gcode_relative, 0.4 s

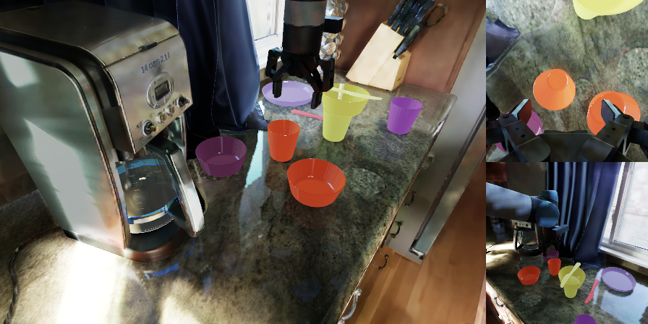R 560 9 161, 0 0 -100, -100 -5 0, 85. Camera 254 528 430, 53 -60 -59, -75 -66 -1

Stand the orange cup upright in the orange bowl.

G91 G1 X1.5 Y-0.3 Z-6.2 A-0.2 B-0.1 C-0.2 S85.0
